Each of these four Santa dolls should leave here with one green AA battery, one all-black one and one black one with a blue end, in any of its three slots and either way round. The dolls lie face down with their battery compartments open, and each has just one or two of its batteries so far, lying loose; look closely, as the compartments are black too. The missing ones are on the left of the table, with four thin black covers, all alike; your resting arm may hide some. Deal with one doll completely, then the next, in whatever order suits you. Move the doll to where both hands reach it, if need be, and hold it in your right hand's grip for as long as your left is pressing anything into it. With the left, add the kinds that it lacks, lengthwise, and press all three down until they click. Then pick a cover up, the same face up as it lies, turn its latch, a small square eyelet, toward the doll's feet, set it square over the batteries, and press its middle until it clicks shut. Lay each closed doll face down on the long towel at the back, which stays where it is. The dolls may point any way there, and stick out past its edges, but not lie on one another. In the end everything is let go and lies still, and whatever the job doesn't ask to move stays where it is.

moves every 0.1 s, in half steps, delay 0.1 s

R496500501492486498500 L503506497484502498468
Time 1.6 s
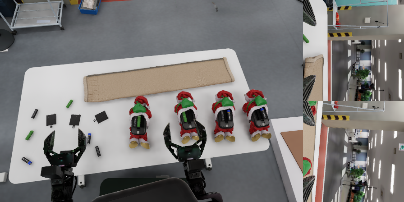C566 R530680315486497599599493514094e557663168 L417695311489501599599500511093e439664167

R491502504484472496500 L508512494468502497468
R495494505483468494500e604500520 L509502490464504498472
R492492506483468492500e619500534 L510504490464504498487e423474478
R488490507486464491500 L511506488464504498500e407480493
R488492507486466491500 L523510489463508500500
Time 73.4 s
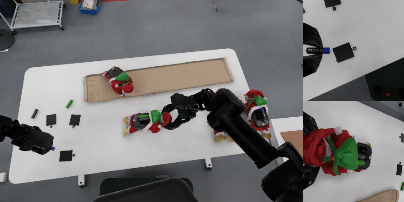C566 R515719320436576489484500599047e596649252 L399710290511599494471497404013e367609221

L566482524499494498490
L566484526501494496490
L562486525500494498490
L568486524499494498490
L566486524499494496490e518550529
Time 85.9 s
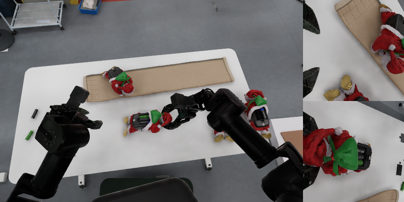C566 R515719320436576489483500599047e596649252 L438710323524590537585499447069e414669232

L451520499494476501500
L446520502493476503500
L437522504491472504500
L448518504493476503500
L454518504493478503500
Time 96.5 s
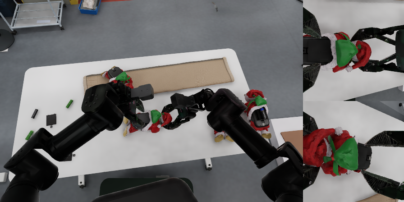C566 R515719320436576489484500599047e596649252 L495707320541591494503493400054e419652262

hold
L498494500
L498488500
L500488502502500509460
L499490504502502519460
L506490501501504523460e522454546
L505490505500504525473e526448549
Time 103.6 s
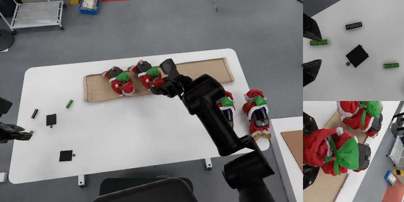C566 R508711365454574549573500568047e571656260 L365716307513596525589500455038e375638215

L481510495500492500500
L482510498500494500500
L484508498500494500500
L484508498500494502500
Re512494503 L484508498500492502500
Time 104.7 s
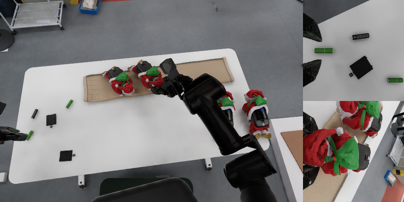C566 R508711365454574549573500568047e572655261 L360719306510596526593500463038e376640216

hold
hold
hold
hold
R502512500499498498490
R506522499496496493490
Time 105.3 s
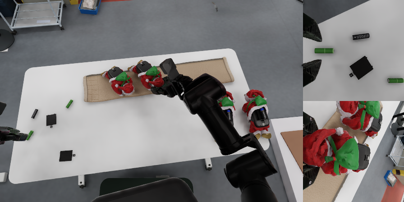C566 R508711365454574549573500569047e572654262 L360719306510596526593500463038e376640216

R506524499494494490490
R502518500494494490490
R500514500496496493490
R500516498
R501516494499500498528
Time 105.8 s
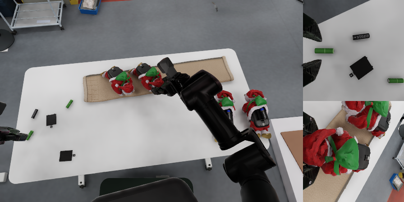C566 R509714366457578545570498571047e571652265 L359719306510596526593500463038e376640215

R502514492498500500528
R502512492498500500524
R501506494498500500511
R503506495
R503506495
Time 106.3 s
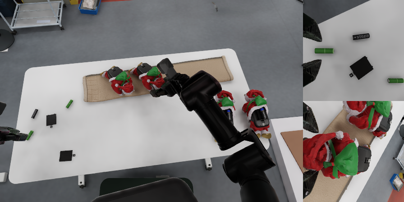C566 R509716365457578545570498571073e571652265 L359719306510596526593500463038e376640215

R501506496
R500504498
hold
hold
R508486492
R516472483
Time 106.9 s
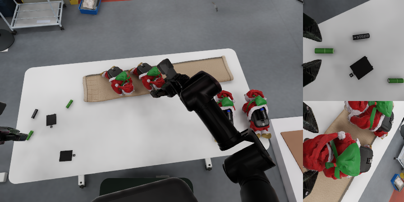C566 R509716365457579544570498571073e572652264 L359719306510596526593500463038e376640215

R526450477
R531436470
R526448477499486498521
R515468487497470493521
R520478494496464489517
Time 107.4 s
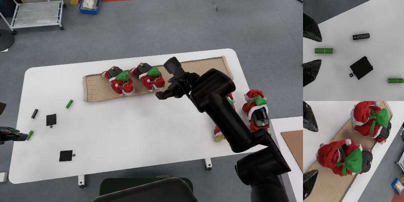C566 R514706358454580539565500576082e580649263 L359719306510596526593500463038e376640215

R528480494496464489507
R538478494497466487500
R543480493497466487500
R545478494497464487500
R551482493499464487500
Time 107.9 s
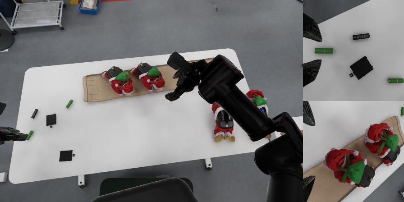C566 R522700353452586517532500595094e589635269 L359719306510596526593500463038e376640215

R553482494499466487500
R555486492499466487500
R552486496501466488500
R554488496501466488500
R552490496501466488500
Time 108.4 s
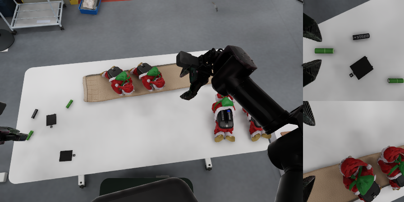C566 R534697350458591501499499600094e592626271 L359719306510596526593500463038e376640215

R554490496501466488500
R555490494503466488500
R554490496503466488500
R552494496503464488500
R550494497505464489500
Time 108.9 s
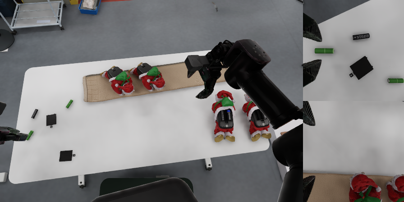C566 R548695348470595490467499594094e593622273 L359719306510596526593500463038e376640215

R550494495507466489500
R552494496506466491500
R554496496504466491500
R554496496507466489500
R550496497508466492500
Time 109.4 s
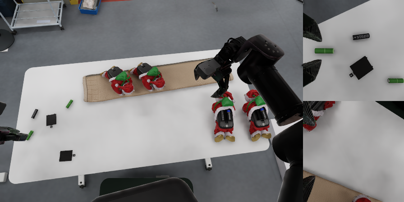C566 R560694346482598487438499578094e591619275 L359719306510596526593500463038e376640215

R552498496508464492500
R554500496508466492500
R550500497508466492500
R550500497508466492500
R548500499510464494500
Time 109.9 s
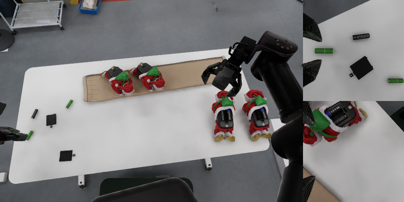C566 R573694345493599490416500554094e589616277 L359719306510596526593500463038e376640215

R549502499509466496500
R546504498509470496500
R529500499507482497500e490478508
R525500500505482497500
R523504499507478497500e501476502
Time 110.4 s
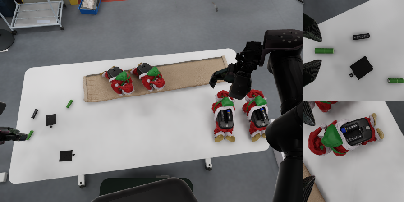C566 R582696344498600496406499533094e584612280 L359719306510596526593500463038e376640215

R518500500505480497500
R519502498503486497500e513484497
R508504500504486499500
R515508499505484497500
R513510499504482499500
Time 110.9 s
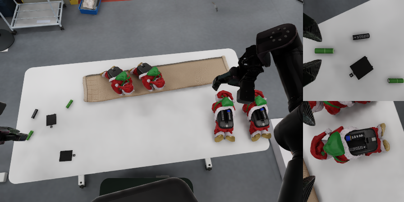C566 R586697344500600501402500518094e587608279 L359719306510596526593500463038e376640215

R504508501506482501500
R504506499504488499500
hold
R496500501
hold
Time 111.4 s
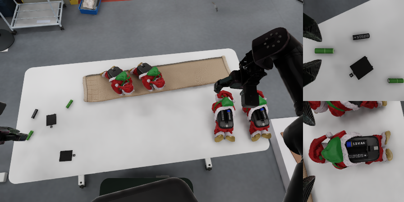C566 R588699344500600504400500508094e591608277 L359719306510596526593500463038e376640216

hold
R498520501500494500500 L501520504500500500491
R496542501500488500500 L504538509500500498491
R496558499498486500500 L506542508500502498493
R498562500498486500500 L503534505
R498554500498494500500 L503526503
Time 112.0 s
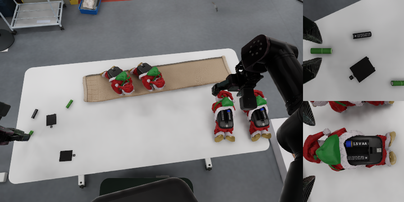C566 R587708345499600504400499500094e588610278 L360726307510596526593500463030e378643217

R503546497 L503522503
R505538497 L501516502
R503532497 L501512502
R502524499 L501506502500500500469
R502520500 L501502502500500500469
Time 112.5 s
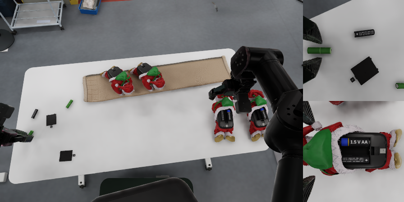C566 R587718345499600503400499499094e582614280 L360730307510596526593500463021e379645218

R502512499500500498460 L499500504500500500479
R502504499500500498460e506496499 L500500502500500500487
R500500500500500500460 L502492500500500500487
R506498499500498498460 L502484500500500500487
R502498500500498500460 L500480502
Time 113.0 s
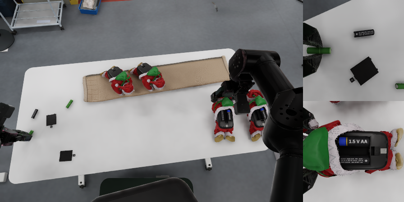C566 R587719345500600504400500499055e581615280 L360730307510596526593500463013e379645218

R502500499500500500460 L498482501
R500500500500500500460 L500484500
R500500498500500500460 L500482500
R500500498500500500460 L500486502
L498492501
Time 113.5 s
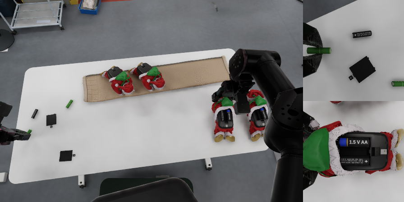C566 R587719345500600504400500499047e582615280 L360726307510596526593500463013e378643217

hold
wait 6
R492486498498506500490
R484470498498512500490
R464468498500522502490
R448470502503532503490
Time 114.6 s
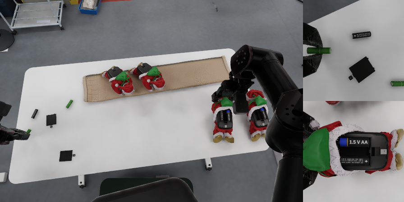C566 R586716344502600502400502505047e584615279 L360725307510596526593500463013e378643217

R439482496501536504490
R437492489501536504490
R435498487501534504490
R436500483499534504490
R434500483500534502490
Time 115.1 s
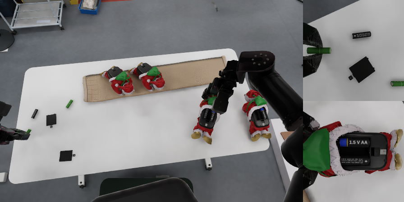C566 R571713341502600502409501541047e596620271 L360725307510596526593500463013e378643217

R434498483501534502490
R433498480501534502490
R433498478500534502490
R431498478499534504490
R431496478501534504490
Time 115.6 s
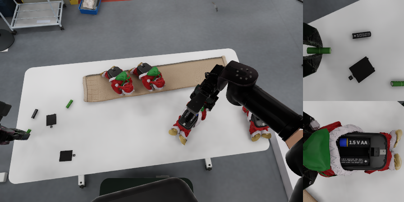C566 R558713337503600501425501566047e600624267 L360725307510596526593500463013e378643217

R428496475501534502490
R426496473501534502490
R424498472501534502490
R426498473500534502490
R422496472500532502490 L512480501502510499490
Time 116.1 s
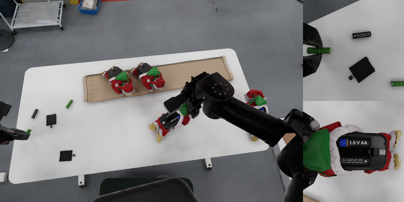C566 R540713329502600500453501588047e596630268 L360725307510596526593500463013e378642217

R424496474501532502490 L524460502503522497490
R448496484501520502490e470524507 L514470501502516499490
R458500486501516502490e472520506 L526476502502512500490
R458504488501522502490 L553474502500516498490
R450502484501518502490 L556470505502518499490
